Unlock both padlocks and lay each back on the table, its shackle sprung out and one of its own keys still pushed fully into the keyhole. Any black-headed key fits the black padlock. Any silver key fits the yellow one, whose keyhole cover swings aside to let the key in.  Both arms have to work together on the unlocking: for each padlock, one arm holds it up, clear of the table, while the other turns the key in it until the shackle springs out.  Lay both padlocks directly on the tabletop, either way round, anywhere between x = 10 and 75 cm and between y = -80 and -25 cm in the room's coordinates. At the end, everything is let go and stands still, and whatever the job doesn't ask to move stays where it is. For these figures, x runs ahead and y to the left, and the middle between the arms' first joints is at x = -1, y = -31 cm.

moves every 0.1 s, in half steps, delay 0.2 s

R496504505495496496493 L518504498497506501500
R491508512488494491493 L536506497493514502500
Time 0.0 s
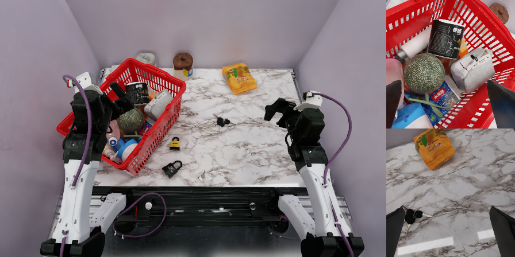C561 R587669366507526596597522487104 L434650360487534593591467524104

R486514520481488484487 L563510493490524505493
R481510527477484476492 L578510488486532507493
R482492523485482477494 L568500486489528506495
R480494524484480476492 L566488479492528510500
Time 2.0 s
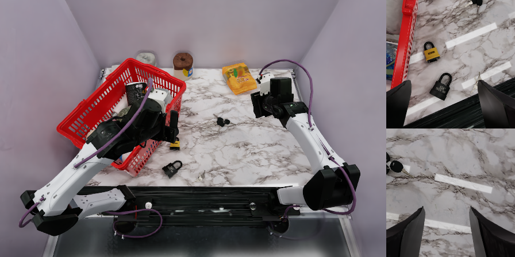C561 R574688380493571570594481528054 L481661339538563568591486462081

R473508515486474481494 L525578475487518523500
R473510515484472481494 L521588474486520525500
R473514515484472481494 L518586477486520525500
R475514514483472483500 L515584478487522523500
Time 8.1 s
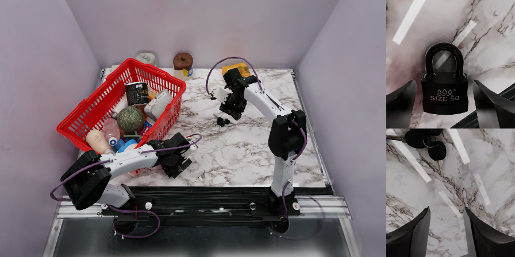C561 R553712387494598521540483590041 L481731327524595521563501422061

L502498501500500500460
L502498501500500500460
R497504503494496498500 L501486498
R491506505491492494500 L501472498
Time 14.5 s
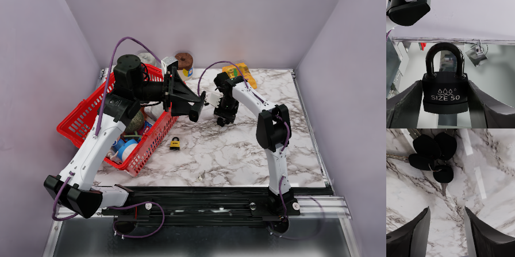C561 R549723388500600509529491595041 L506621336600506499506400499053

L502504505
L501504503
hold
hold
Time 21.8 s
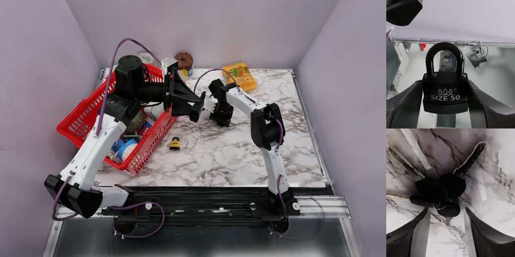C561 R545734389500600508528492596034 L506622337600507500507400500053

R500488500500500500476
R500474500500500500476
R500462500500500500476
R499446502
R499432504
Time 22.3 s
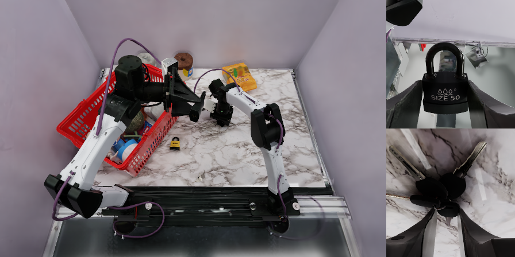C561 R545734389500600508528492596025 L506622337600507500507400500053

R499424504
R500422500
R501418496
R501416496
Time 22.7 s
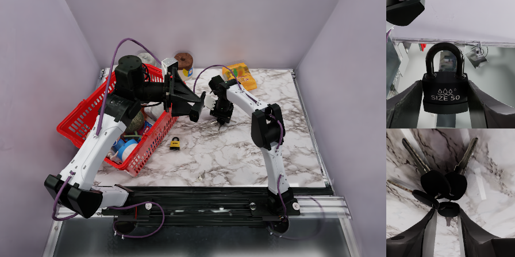C561 R545728390500600508528492596025 L506622337600507500507400500053

R502432494
R502450494
R504466491
R502470494
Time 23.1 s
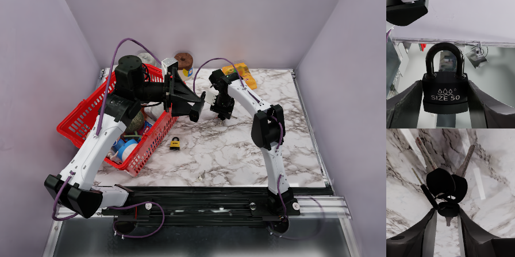C561 R544720390500600509528492596025 L506622337600507500507400500053

R501470498
R500470500
R499474502
R499478502
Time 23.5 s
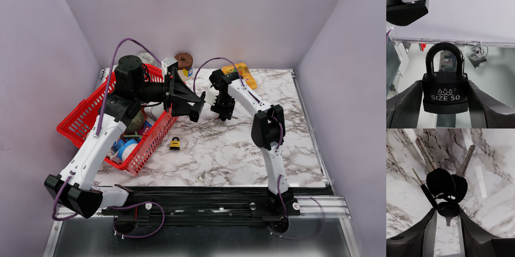C561 R545720389501600507528493596025 L506622337600507500507400500053

R499482502
R499484502
R499488502
R499488502
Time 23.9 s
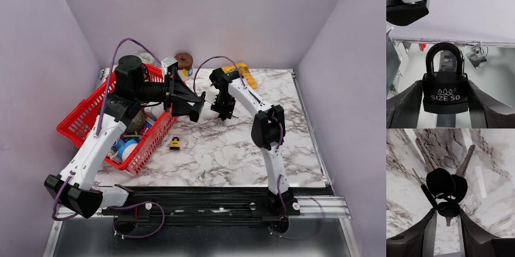C561 R545718389501600507528493596025 L506622337600507500507400500053

R499488502
R499490502
R499492502
hold
hold
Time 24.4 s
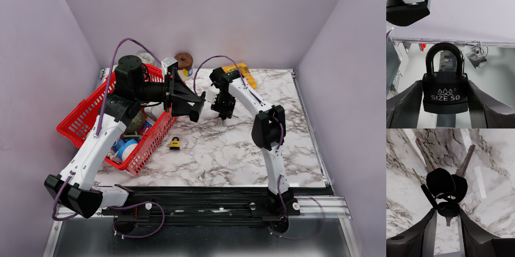C561 R545717389500600508528492596025 L506622337600507500507400500053

R500506500
R501506498
R501506498
R501506498
R501506498
R501506498
R501506498
R501504498
R500484489503498499490
R498464482505494498490
R479446466514482497490
R461430452525472497490
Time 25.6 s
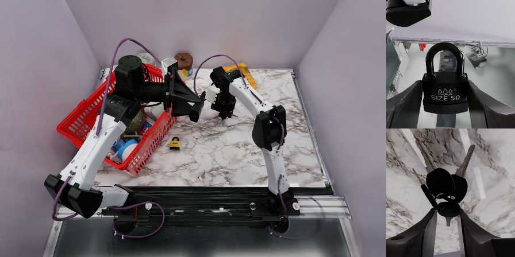C561 R545716389500600509528492596025 L506622337600507500507400500053

R444434441531462497490
R433446448539458498490
R450470478532470500490
R457486483532472500490
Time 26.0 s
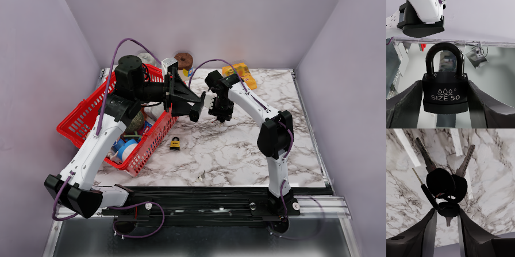C561 R539707379500599516516485597025 L506622337600507500507400500053

R456494481537472499490
R469498481530478499490
R459482469536476501490
R450472468540476507490
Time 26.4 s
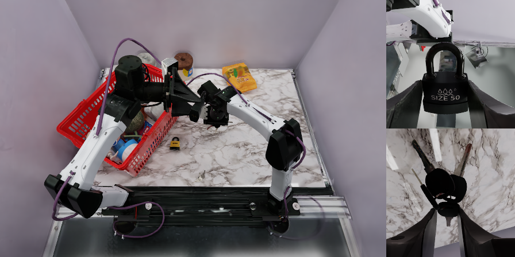C561 R533705371498596526502474596025 L506622337600507500507400500053

R463480468537480504490
R463476457538480506490
R460470459541484510490
R466472456539486509490
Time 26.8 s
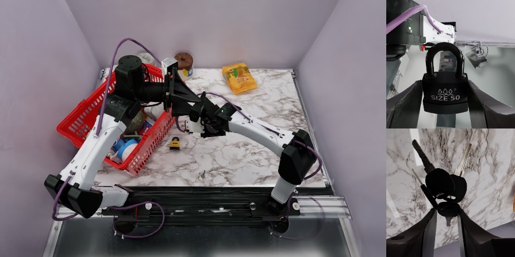C561 R528703361493592538490462592025 L506622337600507500507400500053

R459458456540486514490
R453450460540486518490
R459454469538490517490
R449444467539486520490
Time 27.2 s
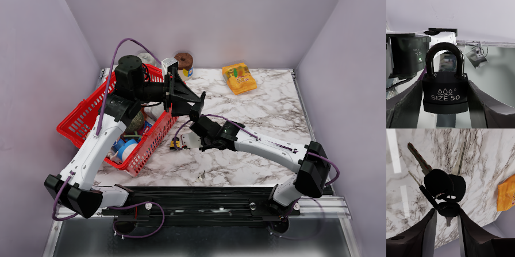C561 R523699350484585550480448583025 L506622337600507500507400500053

R440432466541484522490
R429418461541478527490
R423406461540474529490
R424398464540472529490
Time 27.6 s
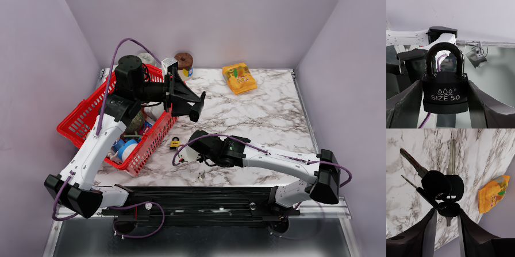C561 R516691341471576559476435572025 L506622337600507500507400500053

R424394464541470527490
R424386459541470527490
R423374455542468530490
R425360451541470533490
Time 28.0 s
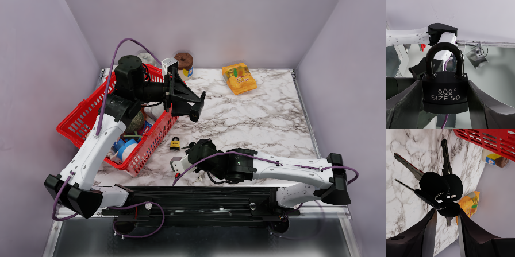C561 R506679332453563562472423557025 L506622337600507500507400500053

R427344450541470538490
R437334447540472540490
R447330445540472541490
R458328443538474541490
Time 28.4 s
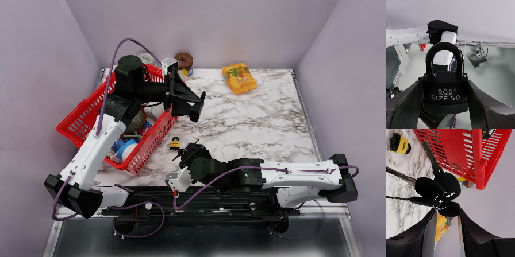C561 R496665321435548559470413538025 L506622337600507500507400500053

R467324442537474543490
R477362465527484536490
R492358471528486539490
R501352475528484539490
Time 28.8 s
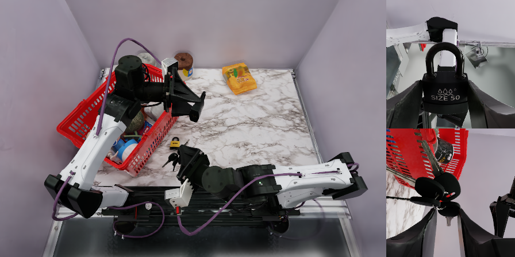C561 R491646311420530552477405520025 L506622337600507500507400500053

R511358487527486536490
R520368504522486537490
R515402512514492529490
R503432510508496523490
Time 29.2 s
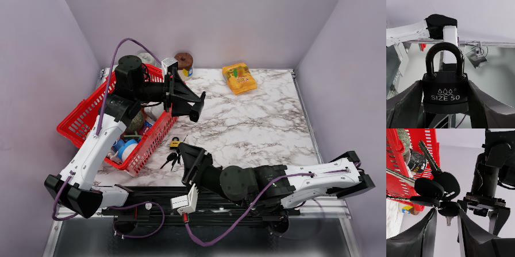C561 R492632307413516547486401507025 L506622337600507500507400500053

R488456502506498517490
R481468499504498512490
R483468500503498514490
R483470500503498514490
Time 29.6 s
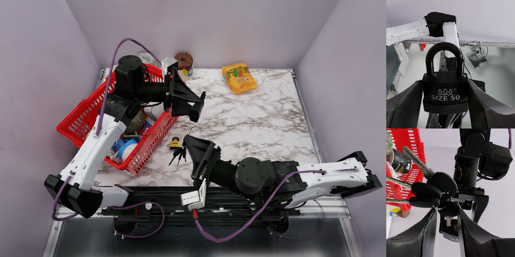C561 R495625308412509546491400503025 L506622337600507500507400500053

R484472502501500513490
R488476502500500511490
R493480502501500509490
R499486502500500506490
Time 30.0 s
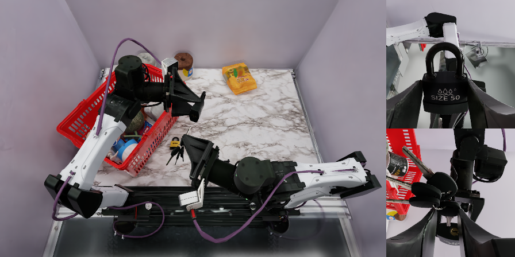C561 R493623308411507545494400502025 L506622337600507500507400500053

R502492501
hold
hold
hold
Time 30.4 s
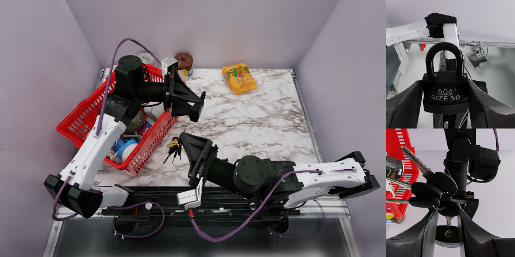C561 R492621308411503545497400502025 L506622337600507500507400500053

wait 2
R508500507499496502490
R514498514499494504490
R516498515498492506490
R518500514499494504490
R512510507499494502490
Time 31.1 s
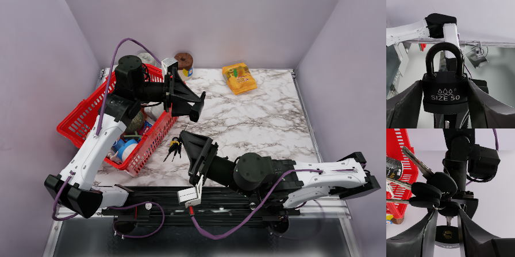C561 R493620310410502544498400502025 L506622337600507500507400500053

R505520509
R500528511500496496490
R501526513500496496490
R502524507
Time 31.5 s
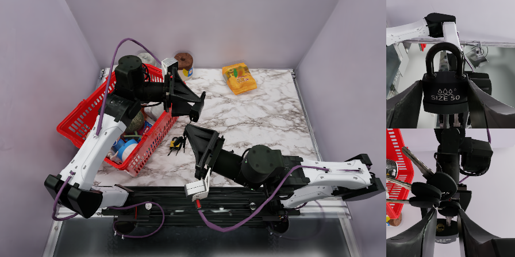C561 R496618312410499543502400502025 L506622337600507500507400500053

R502522501
R501522496
R499524497
R499524497
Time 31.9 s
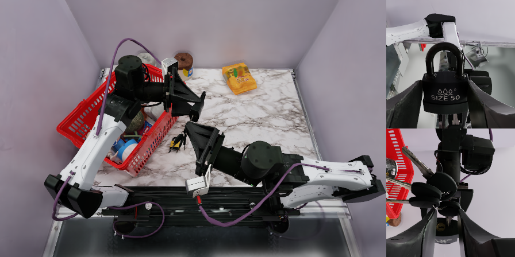C561 R496618314410499543502400502025 L506622337600507500507400500053

R500518500
R500510500
hold
hold
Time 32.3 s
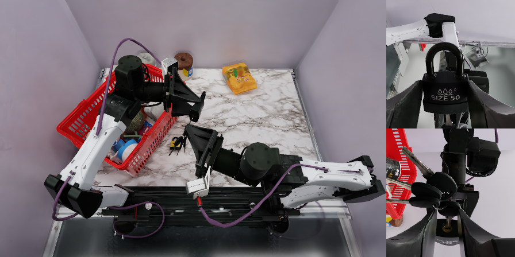C561 R496621314409501542500400502025 L506622337600507500507400500053

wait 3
R501500503
R502500507
R505500510
R505498509
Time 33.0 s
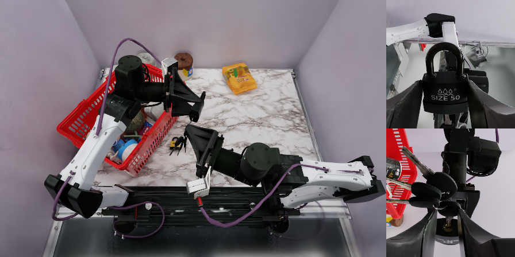C561 R496621314409501542500400502025 L506622337600507500507400500053

R506498507
R504498506
R500500504
R501502503
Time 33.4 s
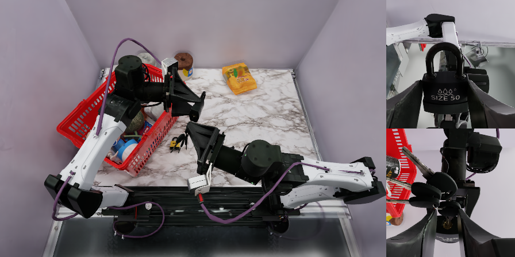C561 R497621316409501542500400503025 L506622337600507500507400500053

hold
hold
hold
hold
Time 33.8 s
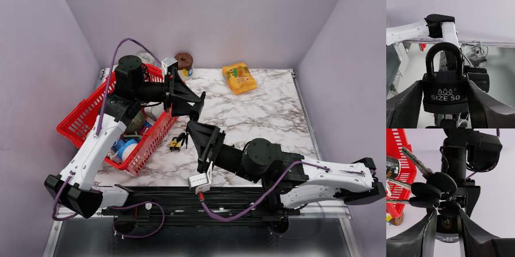C561 R497621316409501542501400503025 L506622337600507500507400500053

R500502500
R501502503
R502502505
R503502508
R505502510
R506502511
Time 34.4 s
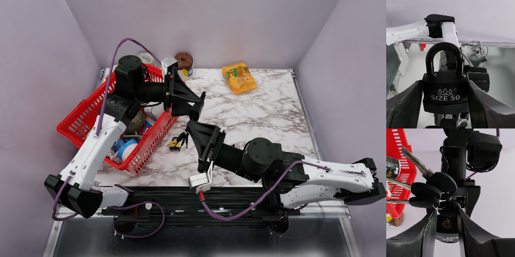C561 R497621317409501542501400503025 L506622337600507500507400500053

R506502513
R506502513
R505502510
R505502510
